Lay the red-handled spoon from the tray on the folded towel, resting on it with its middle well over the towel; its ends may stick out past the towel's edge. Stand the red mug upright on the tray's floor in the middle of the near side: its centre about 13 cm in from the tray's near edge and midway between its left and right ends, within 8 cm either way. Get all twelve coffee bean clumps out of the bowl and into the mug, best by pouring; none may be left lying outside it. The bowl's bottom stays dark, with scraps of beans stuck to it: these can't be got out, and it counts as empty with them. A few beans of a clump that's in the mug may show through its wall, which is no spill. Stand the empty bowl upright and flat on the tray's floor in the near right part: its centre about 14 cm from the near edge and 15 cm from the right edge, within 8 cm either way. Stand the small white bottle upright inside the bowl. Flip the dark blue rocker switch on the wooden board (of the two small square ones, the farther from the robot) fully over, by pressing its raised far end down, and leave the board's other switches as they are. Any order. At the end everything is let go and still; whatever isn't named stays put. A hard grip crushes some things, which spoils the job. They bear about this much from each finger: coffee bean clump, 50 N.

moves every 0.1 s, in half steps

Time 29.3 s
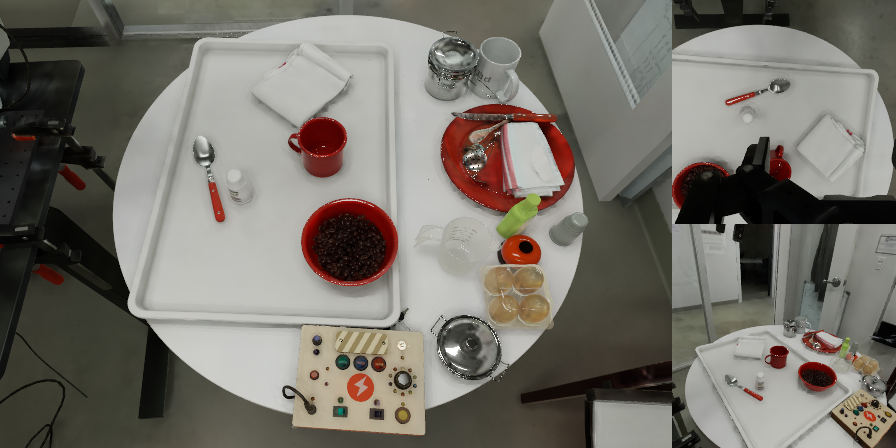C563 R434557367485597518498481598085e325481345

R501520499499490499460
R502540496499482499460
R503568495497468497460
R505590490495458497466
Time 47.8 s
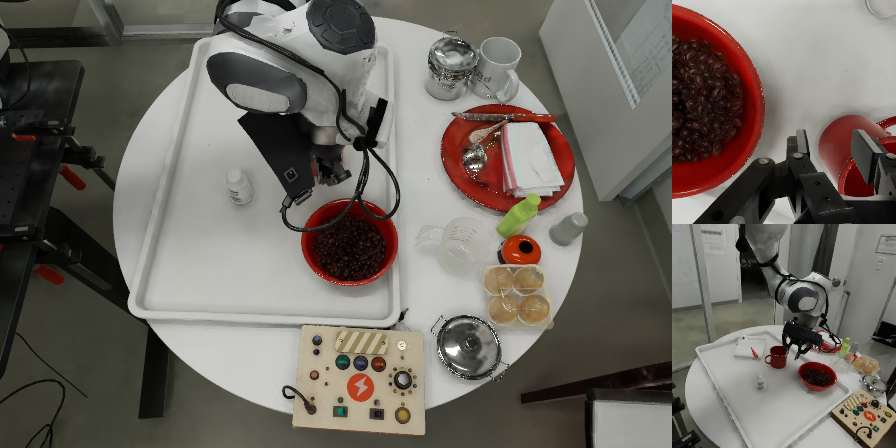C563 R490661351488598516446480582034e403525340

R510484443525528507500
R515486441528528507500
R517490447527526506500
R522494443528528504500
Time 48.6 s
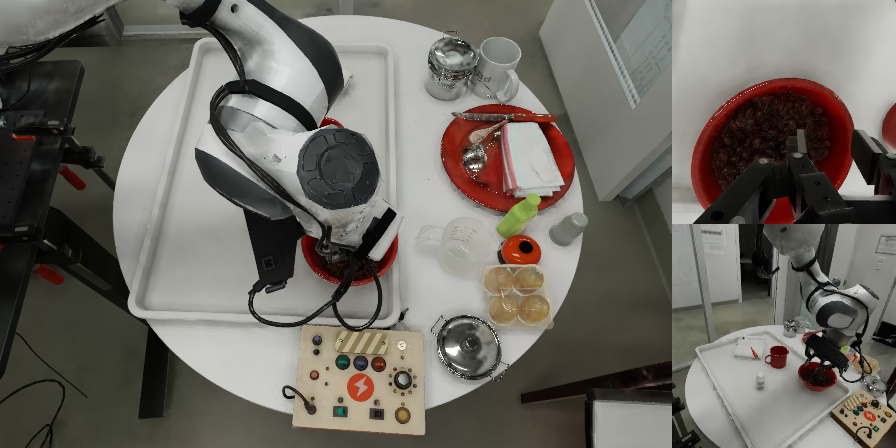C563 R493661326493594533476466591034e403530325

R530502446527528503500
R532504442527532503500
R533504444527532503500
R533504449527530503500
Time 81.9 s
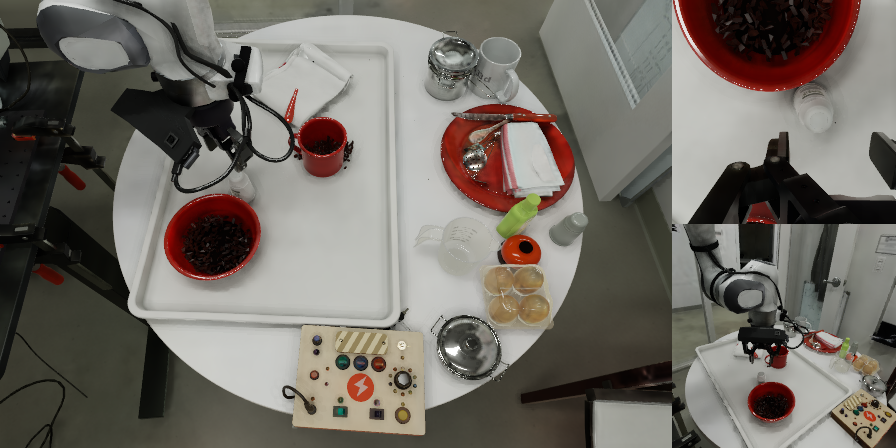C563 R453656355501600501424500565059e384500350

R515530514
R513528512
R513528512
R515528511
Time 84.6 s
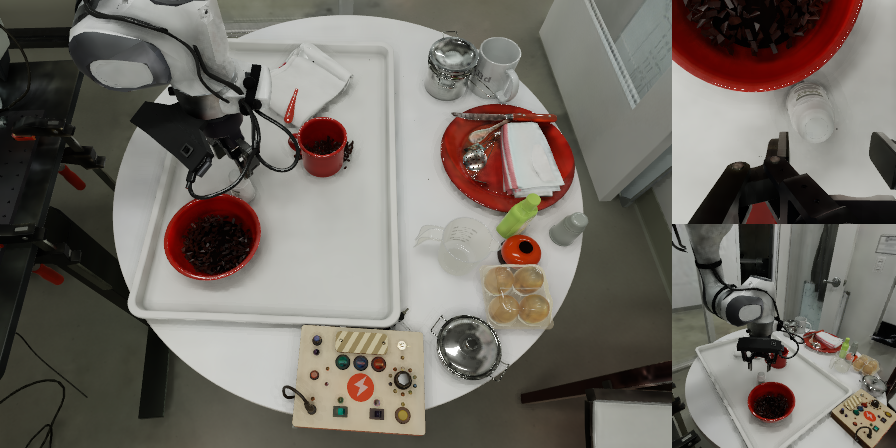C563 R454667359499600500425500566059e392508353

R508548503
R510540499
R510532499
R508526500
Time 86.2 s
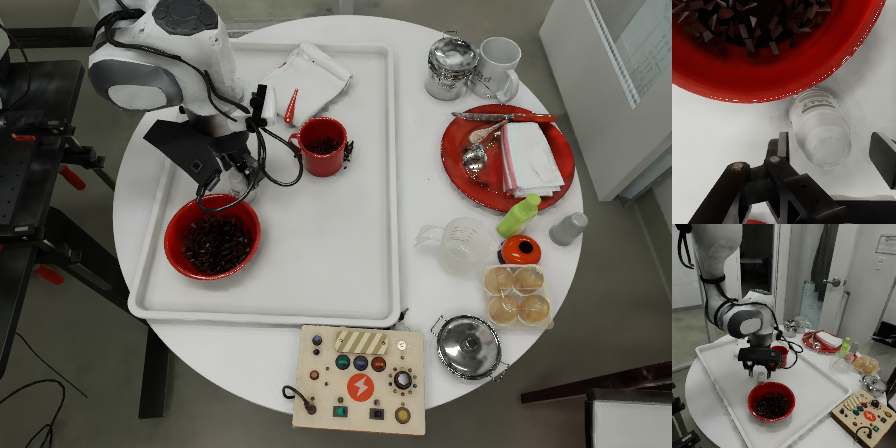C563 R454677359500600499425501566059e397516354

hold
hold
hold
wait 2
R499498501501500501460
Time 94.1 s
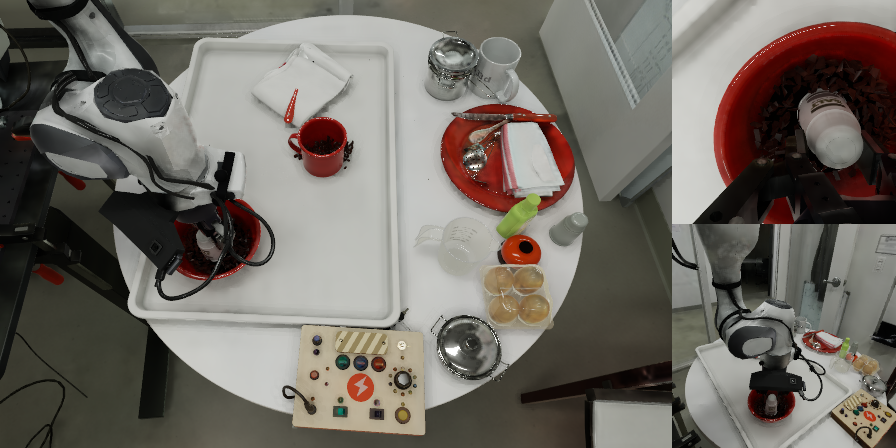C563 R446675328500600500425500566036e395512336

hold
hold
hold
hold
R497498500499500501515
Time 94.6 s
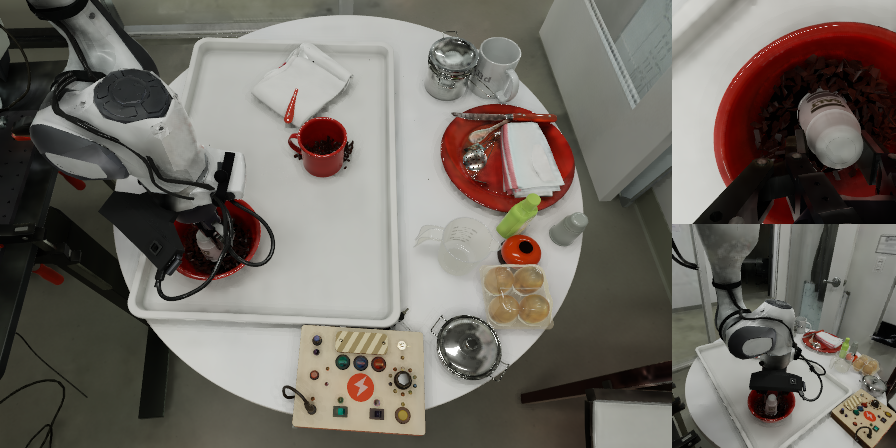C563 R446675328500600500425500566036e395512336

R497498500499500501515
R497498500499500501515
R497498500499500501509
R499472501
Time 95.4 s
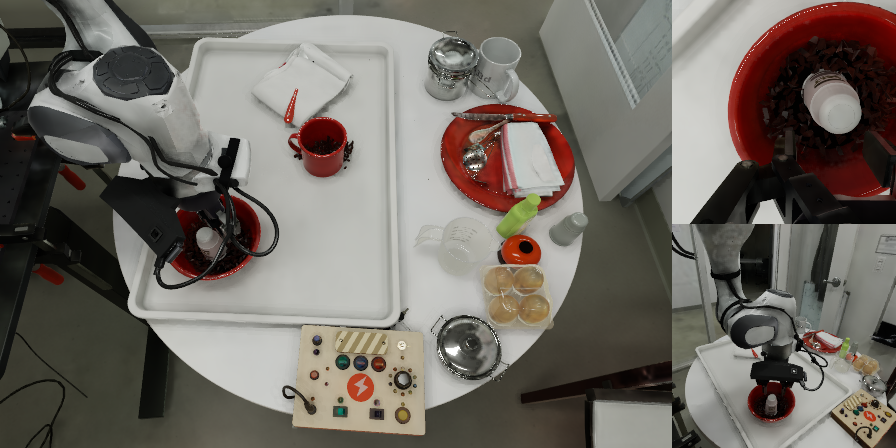C563 R450668331501600499428502569051e392508340

R546436588493530498500
R548462586493532501500
R551478578493534501500
R558486571492534500500
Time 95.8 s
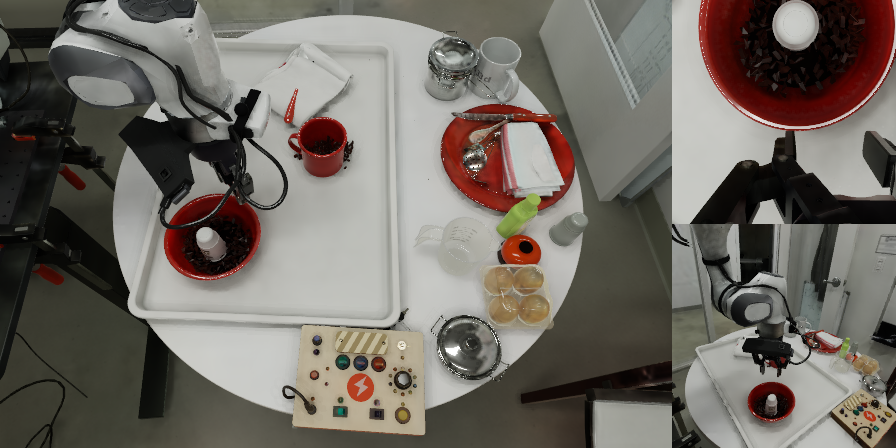C563 R457661345503600496439505579051e389505351

R564490569492534500500
R567494569492534500500
R568498570492534500500
R568500570492534500500
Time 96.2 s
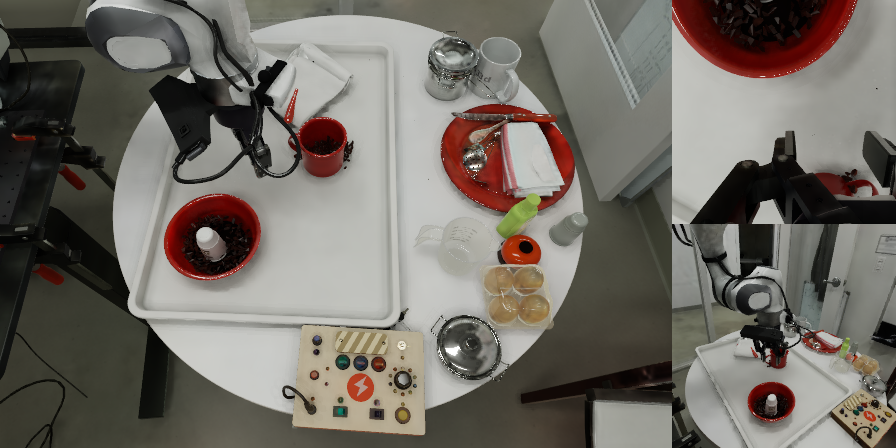C563 R465659357503600493452508587051e390507360

R570500572490534501500
R571500571490532501500
R572498572489532499500
R572498572490534498500
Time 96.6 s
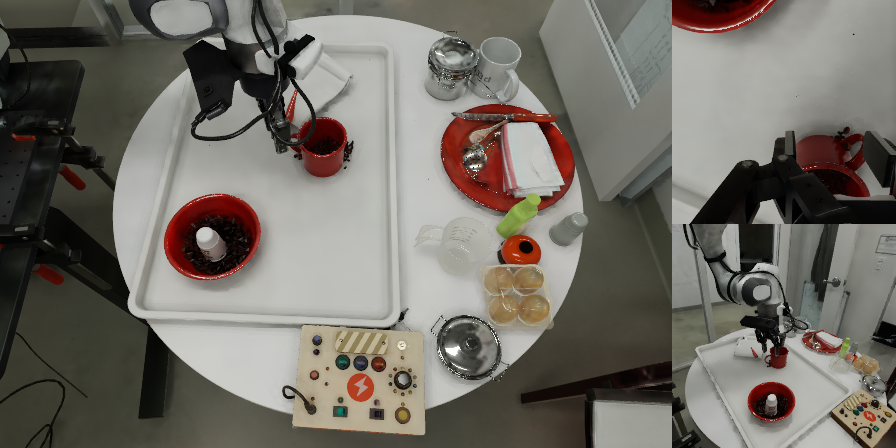C563 R474658368503599490466511593051e391512368

R572500572490534498500
R568500568490532498500
R554502548492524500500
R547502541492520500500
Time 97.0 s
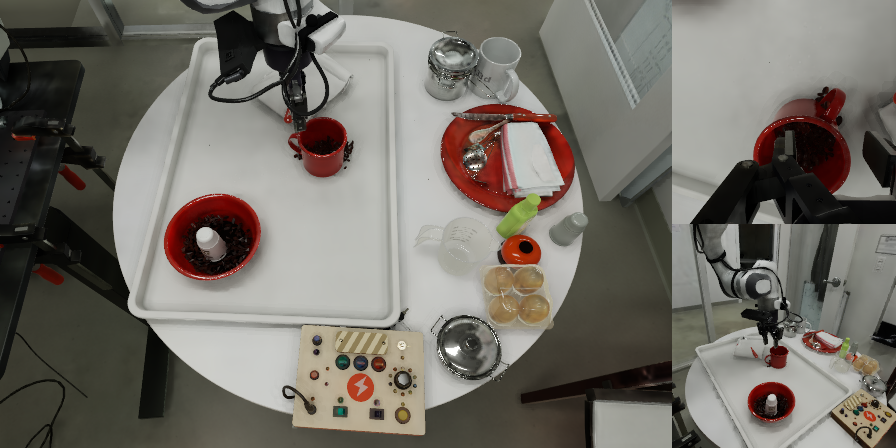C563 R482658379502599487479513597051e392517375

R541502533492520500500
R538500530492518500500
R534498529493516501500
R531498526493514501500
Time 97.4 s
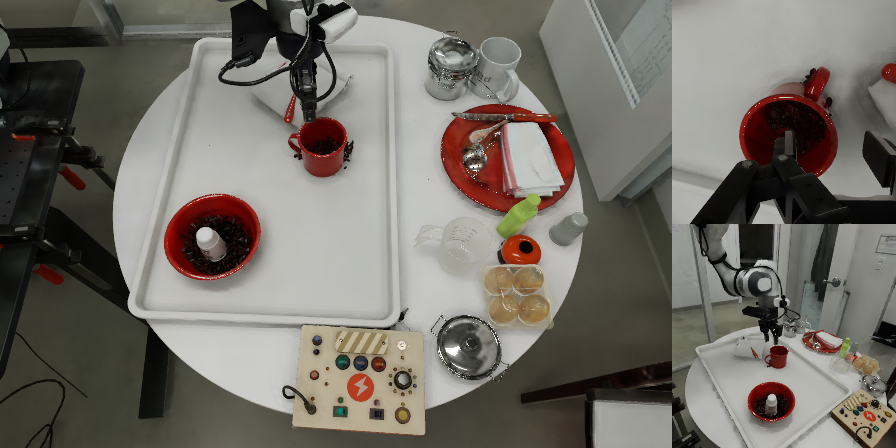C563 R486658383502599485486515598051e394520378

R527498521493512501500
R523500517494510500500
R520500517494510500500
R517500517494510500500
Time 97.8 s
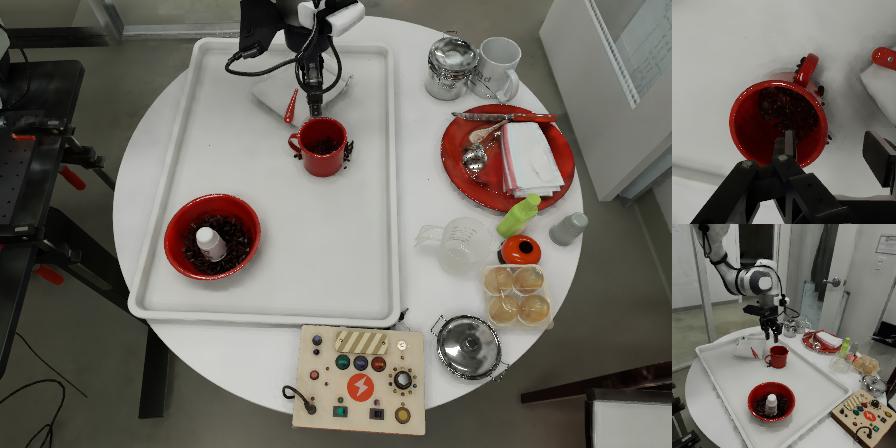C563 R489658386502599485490516598051e394523379

R517498517493510501500
R513498512494508503500
R511498506496506501500
R508498503496504501500
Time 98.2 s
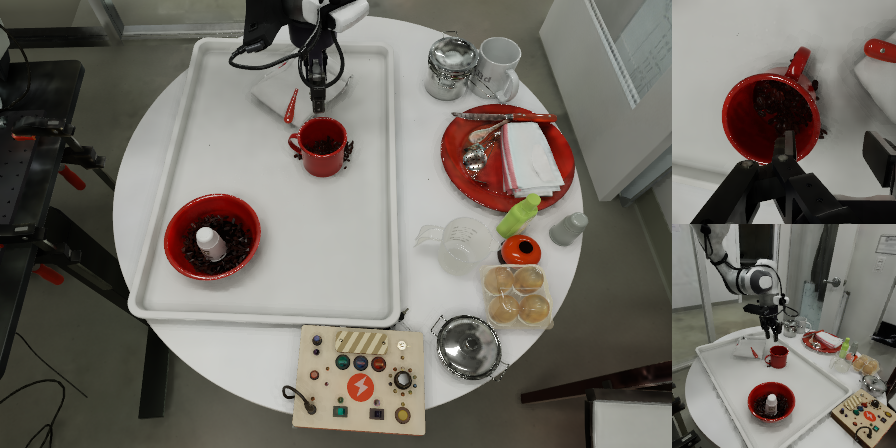C563 R490658388502599484492516598051e395524380

R506498500496504501500
R504498502496504501500
R503498500496504501500
R504498502
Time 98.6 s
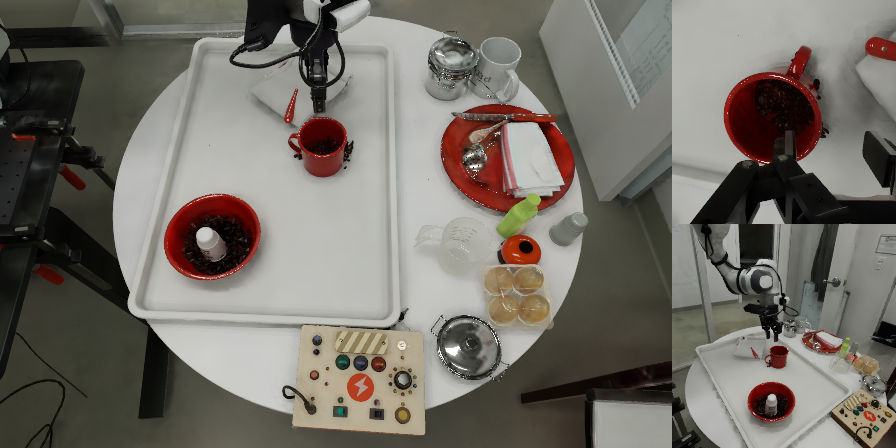C563 R491658388501599483493517598051e395525380

hold
hold
hold
hold
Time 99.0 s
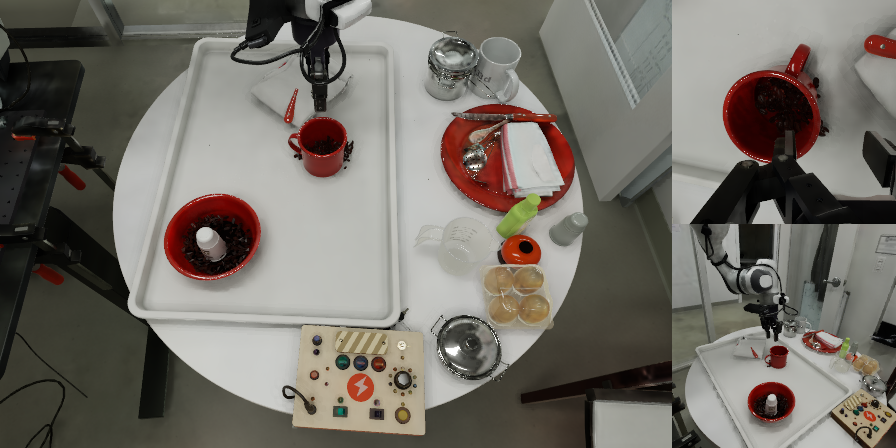C563 R491658388501598482493518598051e395526381

hold
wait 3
R499524496
R498542491
R499556490
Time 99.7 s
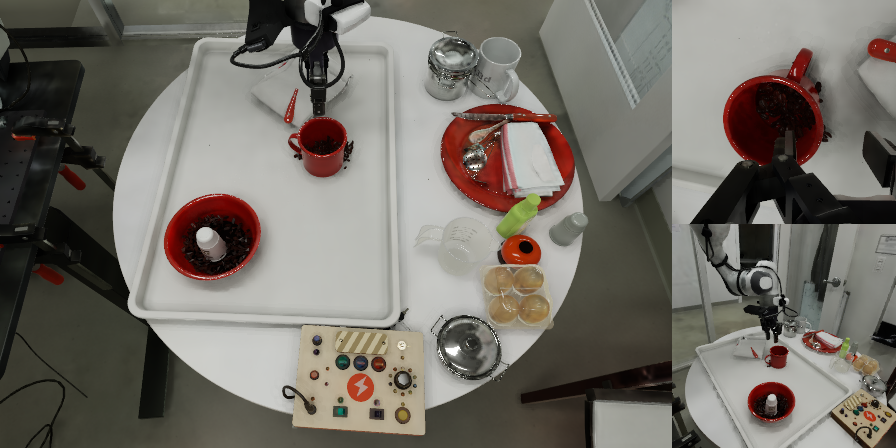C563 R490660387500598481494519598051e395527382

R505558490
R510552493
R514544495
R516534499504498496500
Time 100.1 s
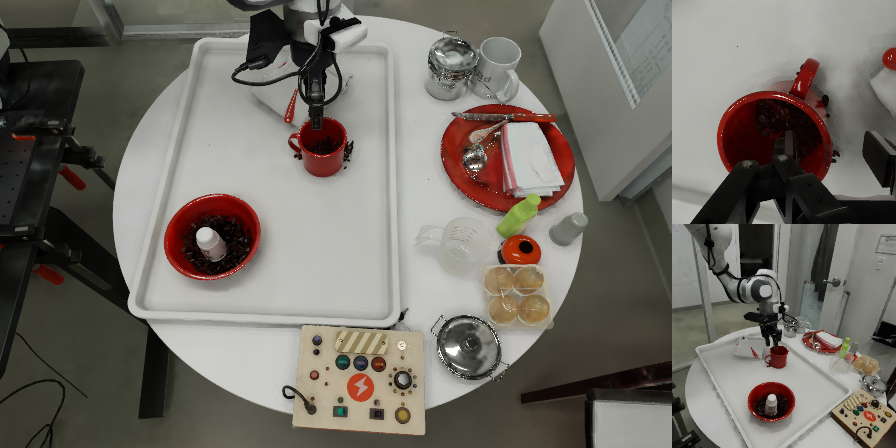C563 R489667385499598480494520598051e397531383

R517528501504498496500
R514522504506498495500
R514522504506498495500
R511524503506498495500
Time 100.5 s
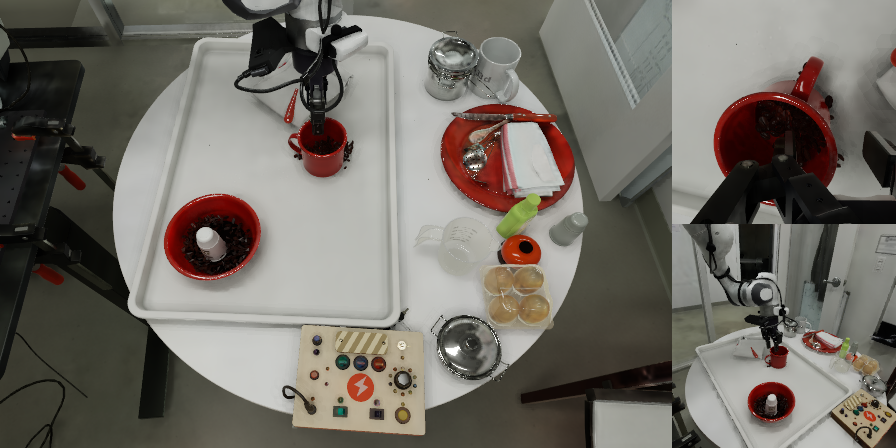C563 R490670384499598479494521598051e398533383

R511524503506498497500
R511520506506498497500
R511516506507498496500
R511510506507498496500
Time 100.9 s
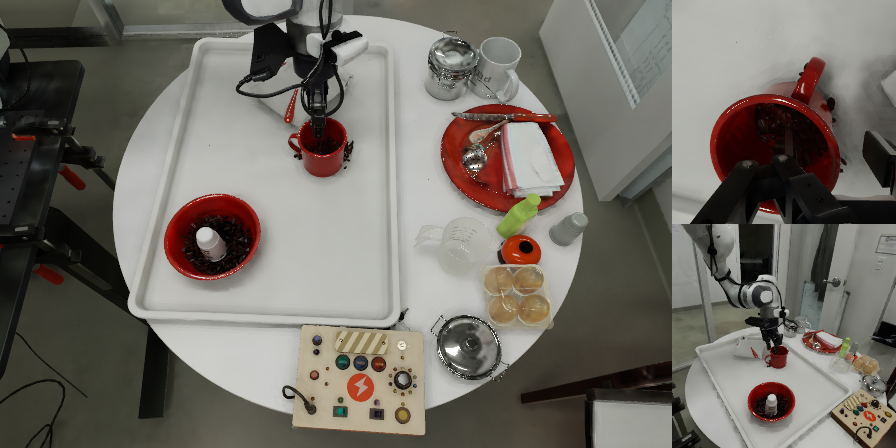C563 R490672384499598479494521598051e399535383

R509508508507498496500
R509506508507498496500
R509506508507498496500
R507506505
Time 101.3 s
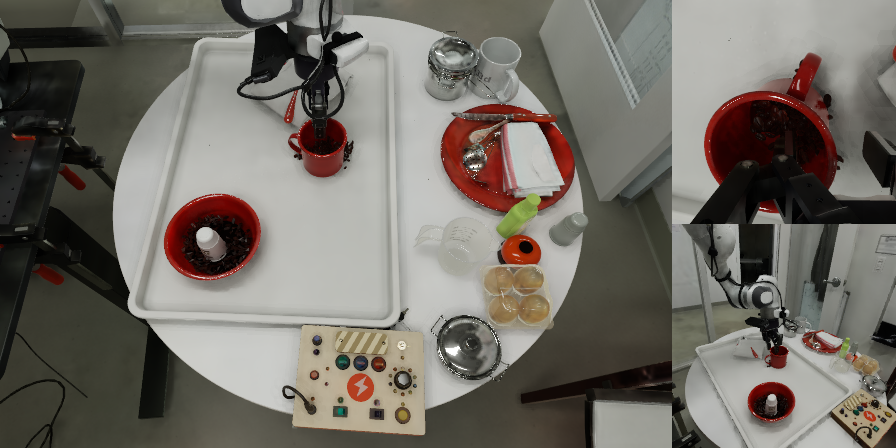C563 R491672385500598481494519598051e399535382

R504504502
hold
hold
hold
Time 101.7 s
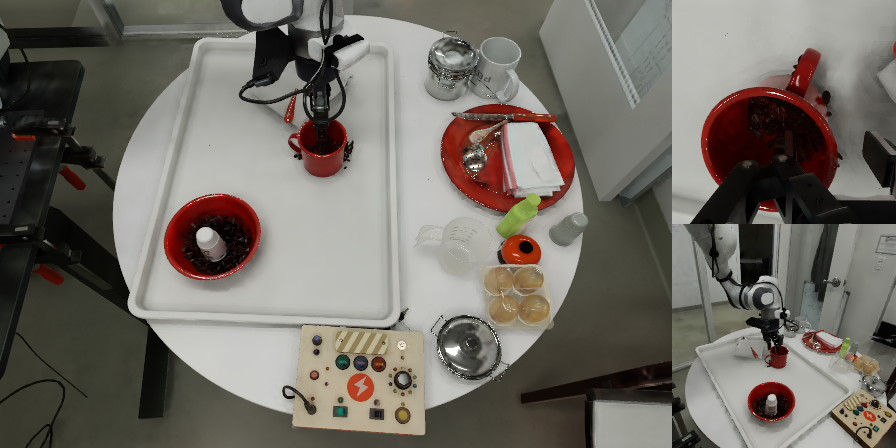C563 R491673385501598483494517598051e400535381

hold
hold
hold
hold
R499498499497500500460
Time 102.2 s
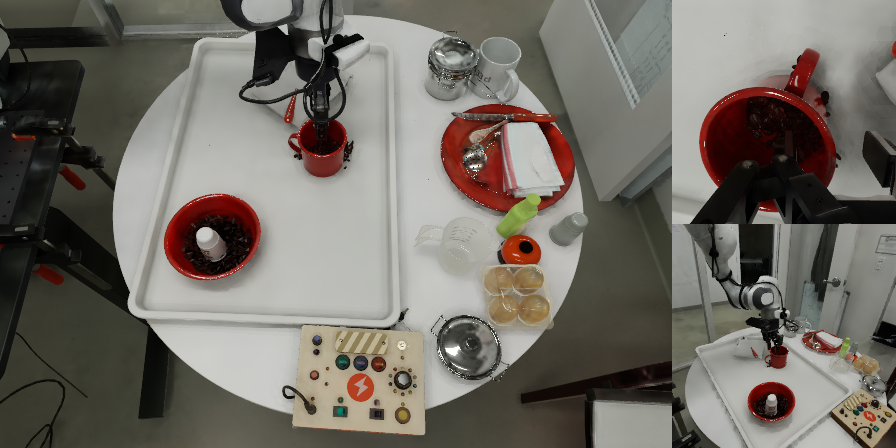C563 R491673385501598483493517598049e400535381

R499498499497500500460
R499498499497500500460
R499498499497500500462
R499498499497500500472
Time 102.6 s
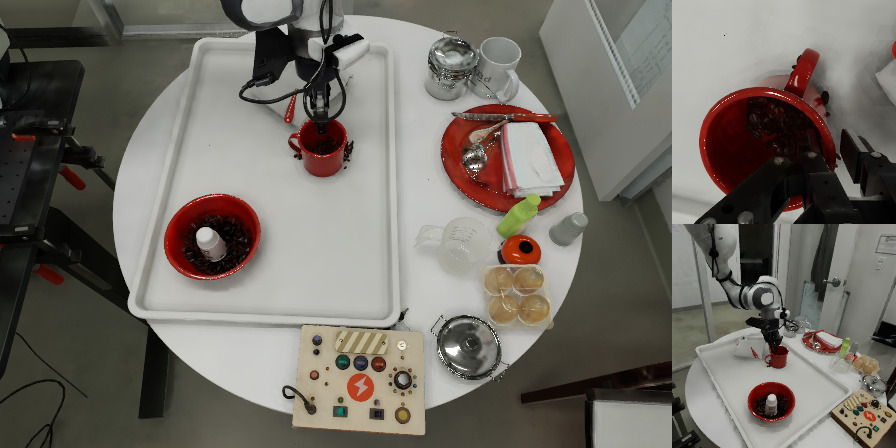C563 R491673385501598483493517598014e400535381

R499498499497500500482
R499486499497500500491
R497472497497500500493
R499452496499500501494
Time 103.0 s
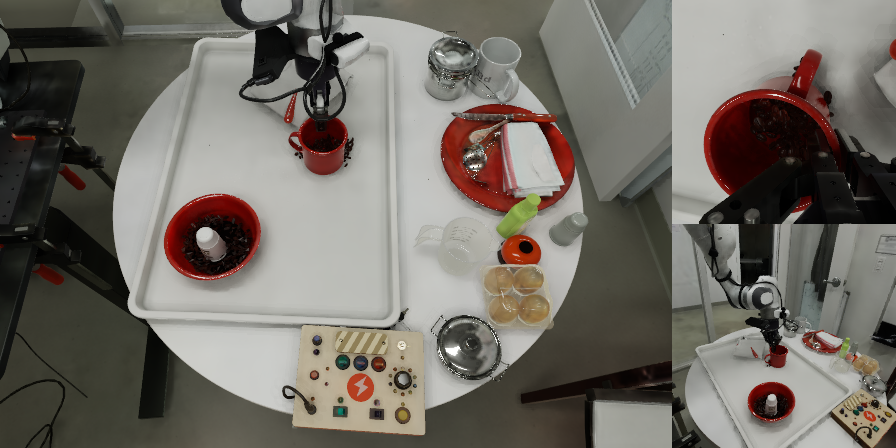C563 R491673386501598482493518598007e399535381

R497430494499502501494
R495434494
R489446494
R484464491
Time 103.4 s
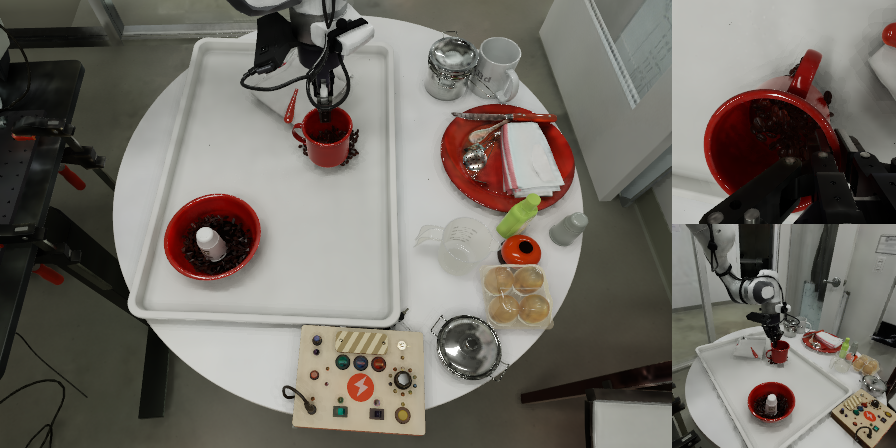C563 R493667386502599483494517598007e398532381

R481476490
R482482489
R484480491
R486480494
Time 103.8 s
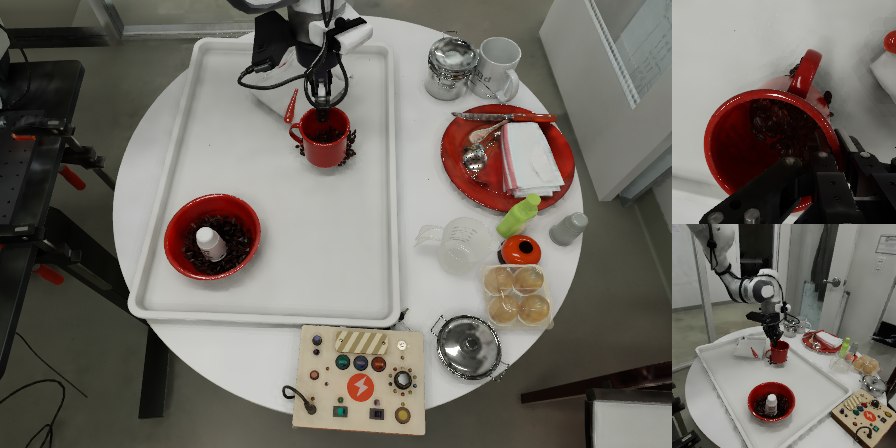C563 R492666385501598482493518598007e398531381

R490482495
R493488498
R497496500
hold
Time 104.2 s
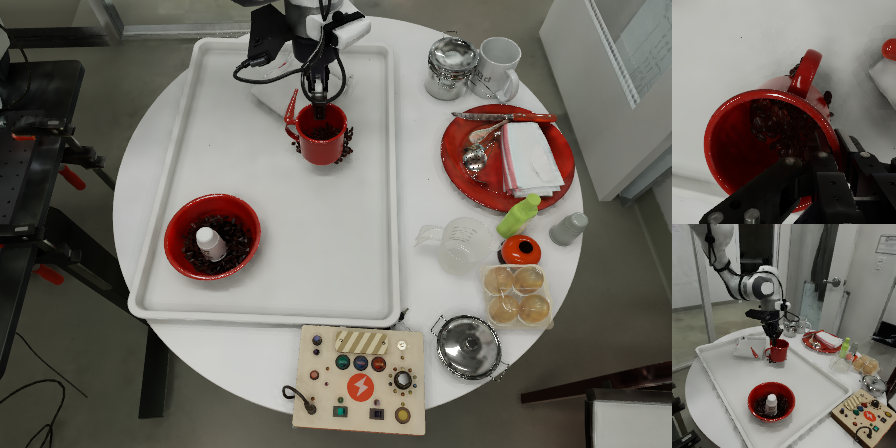C563 R491663385500598482493518598007e397529381

R503506500
R503506500
R504504502
R506504500
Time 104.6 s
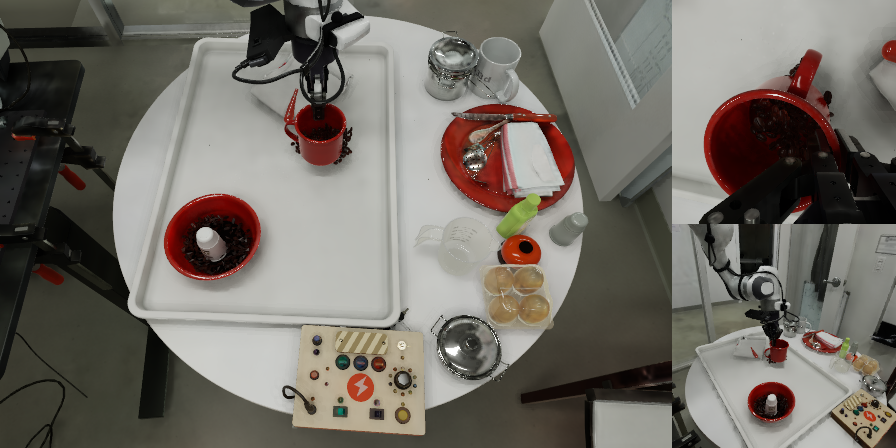C563 R490663385500598482494518598007e397528381

R506504500
R506504500
R506504500
R506504500
R479506500
R453506502
R425508500
R405502502
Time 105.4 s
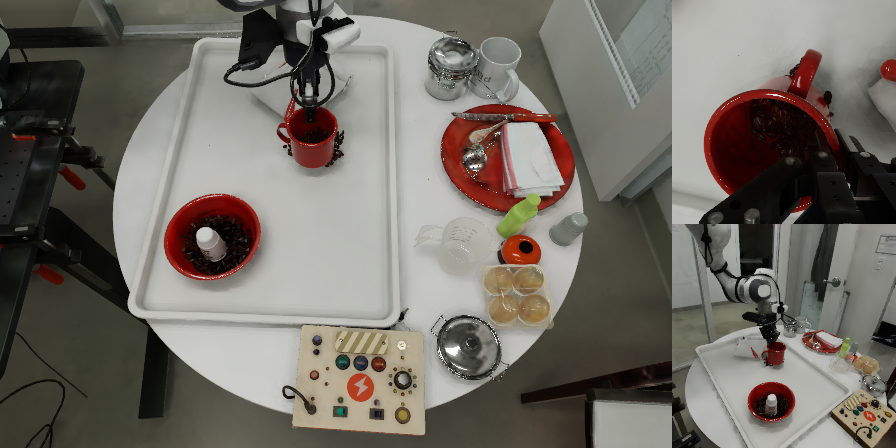C563 R485666385499598481494519598007e395527382

R395492500
R391486498
R388482495
R390480494
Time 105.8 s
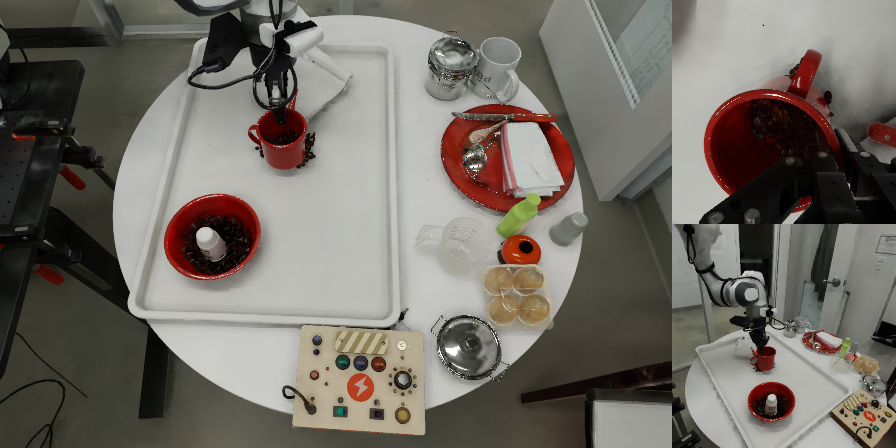C563 R471668386499598481493519598007e390521384

R390480494
R393482494
R402482496
R422482494
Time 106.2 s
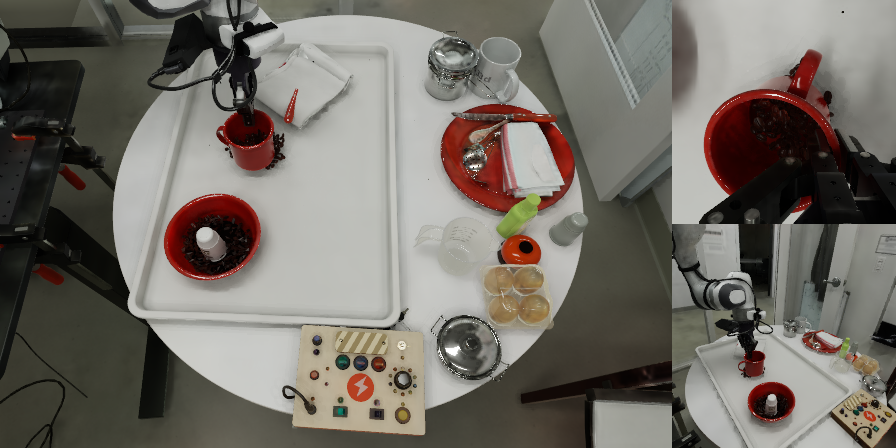C563 R456668385498598480493519598007e385515385

R439490495503500495494
R456496496503500495494
R465502497503500495494
R473504497
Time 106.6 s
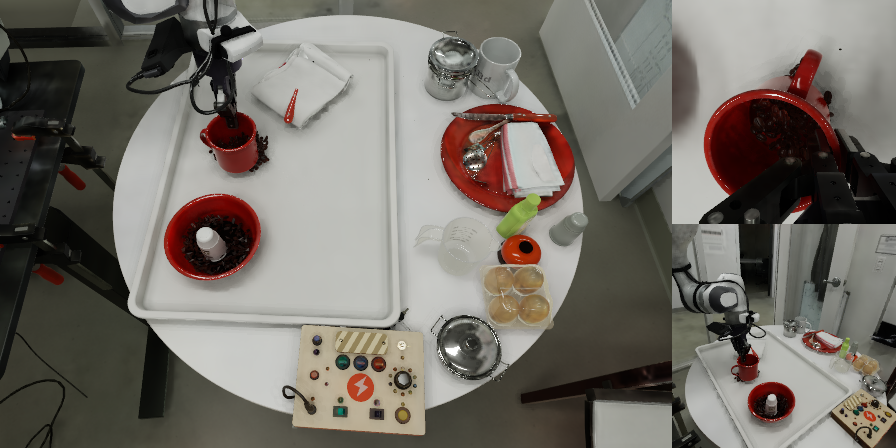C563 R449670385499598480493520598007e383513385

R479502500
R481502503
R486502505
R491504505
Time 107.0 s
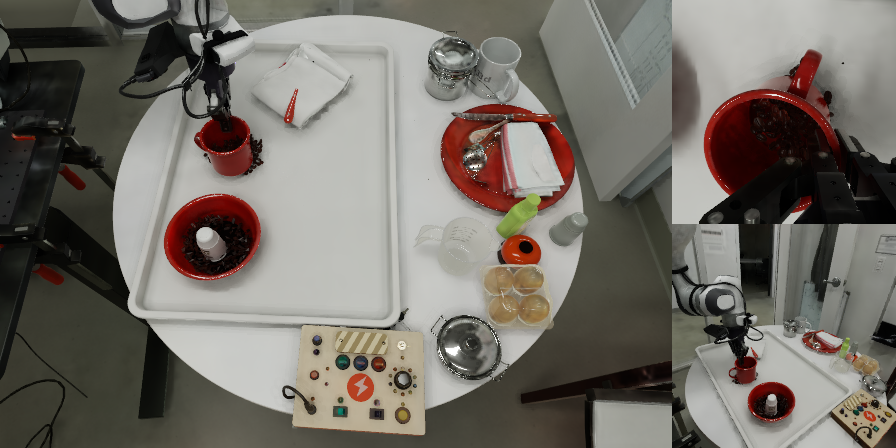C563 R446671384499598480493520598007e383513386

R495508507
R498510507
R501510507
R503508506
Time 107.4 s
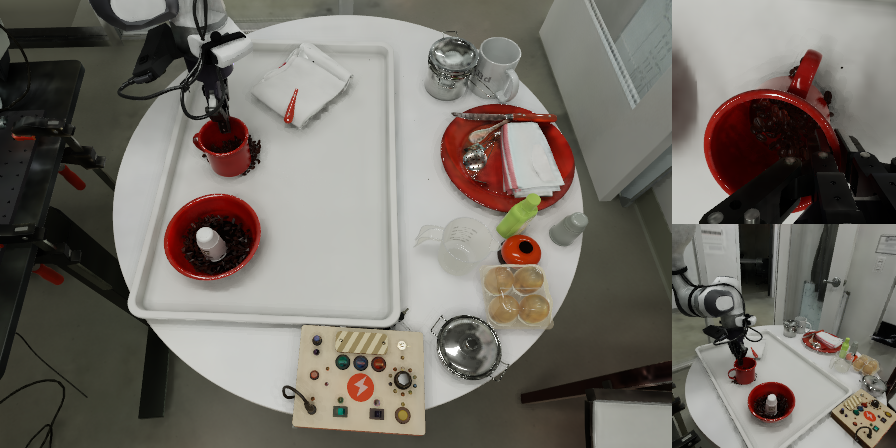C563 R446672384499598480493520598007e383514386

R503506506
R504504507
R504504507
R503504506
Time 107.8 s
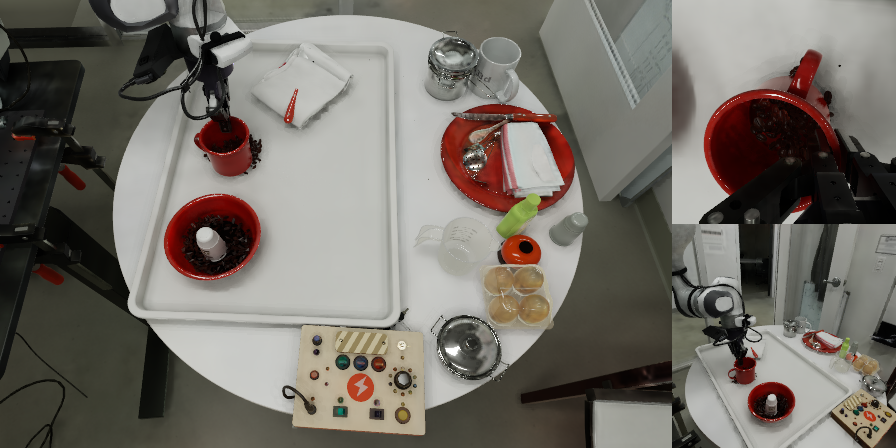C563 R446672385501598481493519598007e383514386

hold
hold
hold
hold
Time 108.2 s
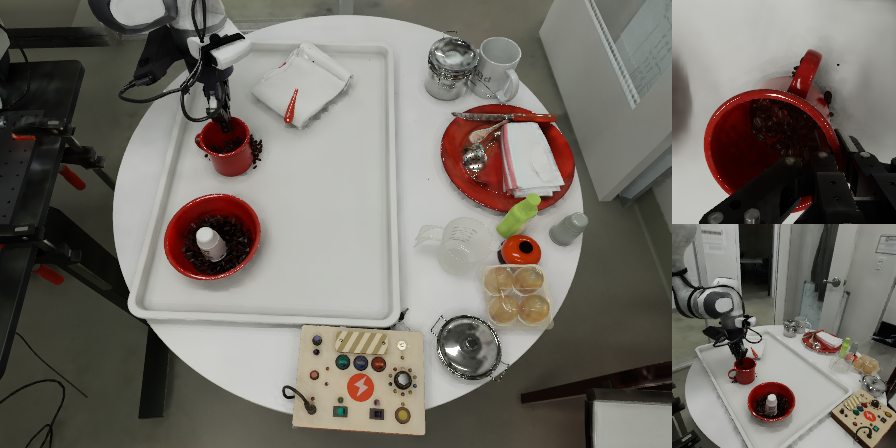C563 R446673385501598482494518598007e383514386

hold
hold
hold
hold
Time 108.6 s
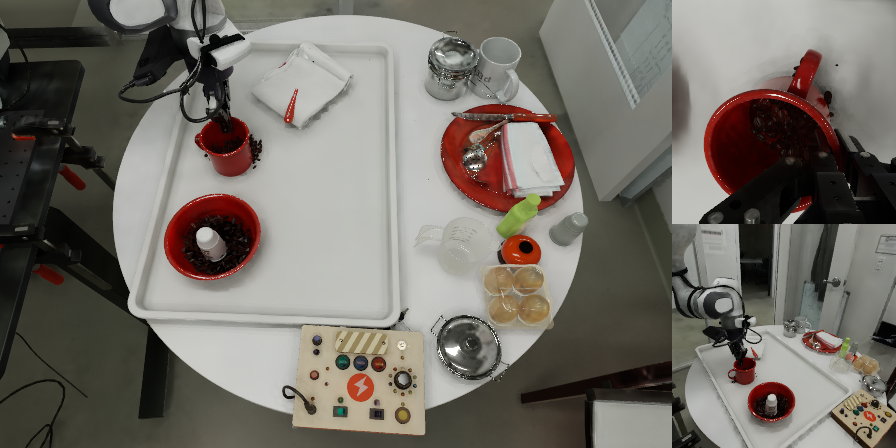C563 R446673385501598482495518598007e384514386

hold
hold
R500498500500498500528
R500498500500498500528
R500496500500498500527
